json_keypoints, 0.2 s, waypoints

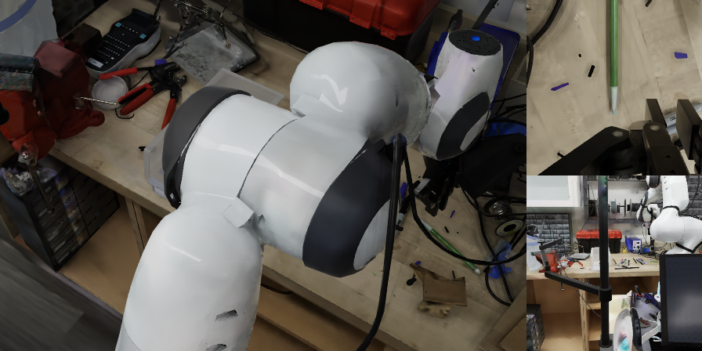R 630 -75 128, -3 -7 -100, -94 34 0, 16. Camera -100 -195 1072, 52 33 -79, 54 -84 0
{"arm": {"points": [633.8, -66.3, 247.4, 647.2, -80.6, 127.7, 613.4, -68.5, 127.8]}}

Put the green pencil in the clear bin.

{"arm": {"points": [635.8, -144.4, 217.8, 652.0, -151.4, 97.8, 618.5, -139.8, 97.8]}}
